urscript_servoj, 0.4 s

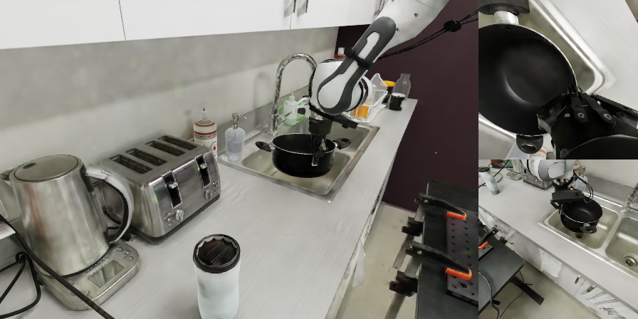R joints -40 43 12 -113 -16 154 -58, 528 -264 65, -1 2 -100, -65 76 2, 6. Camera 284 617 526, 48 -75 -46, -84 -54 2
servoj([-0.6960, 0.7513, 0.2109, -1.9692, -0.2739, 2.6929, -1.0061])
rq_move(239)

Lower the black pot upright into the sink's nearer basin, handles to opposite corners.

servoj([-0.6721, 0.9409, 0.1721, -1.8054, -0.3151, 2.7319, -1.0413])
rq_move(255)
